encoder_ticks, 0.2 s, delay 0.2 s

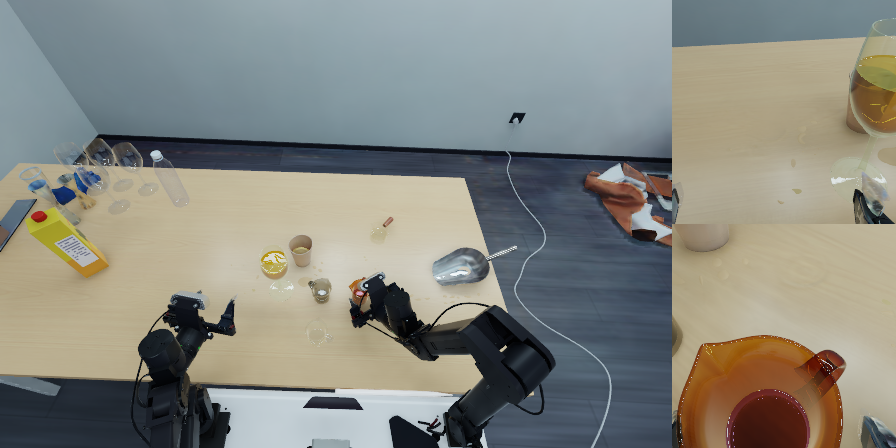R joints 34 94 23 42 1 -1, 320 -83 38, 71 48 -51, 56 -83 0, 86. L joints 17 6 9 -14 27 6, 237 295 158, 96 -16 -22, -16 -99 1, 86. Camera -86 -2 872, 62 1 -78, 3 -100 1
2440,3122,2315,2525,2063,2039,86,2240,2119,2148,1884,2352,2117,86

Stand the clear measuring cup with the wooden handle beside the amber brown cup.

2446,2860,2324,2245,2068,2042,87,2240,2119,2148,1884,2352,2117,87
